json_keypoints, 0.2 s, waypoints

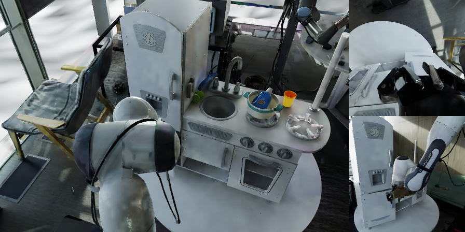R 506 182 -143, 25 -5 -97, 26 97 2, 55. Camera -215 -183 853, 68 26 -69, 36 -93 0
{"arm": {"points": [475.7, 188.0, -27.6, 496.6, 145.7, -144.1, 515.9, 218.0, -142.8]}}

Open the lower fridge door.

{"arm": {"points": [521.9, 182.9, -37.9, 538.2, 135.8, -154.1, 561.4, 212.0, -154.4]}}
